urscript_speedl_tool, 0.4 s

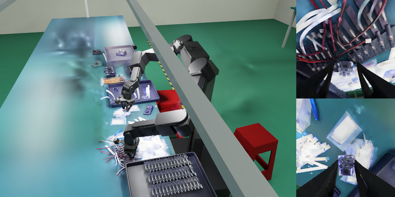R -160 982 1300, -16 98 -14, -72 -2 69, 40. L -87 1025 927, 9 100 -1, 18 0 98, 60. Camera 1048, 0 56 83, 100 0 0

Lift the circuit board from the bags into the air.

speedl(in_tool([-0.149, 0.225, -0.024, 0.04, 0.00, -0.07]), a=5) # right
rq_move(180) # right
speedl(in_tool([0.000, 0.000, 0.000, 0.00, 0.00, 0.00]), a=5) # left
rq_move(101) # left
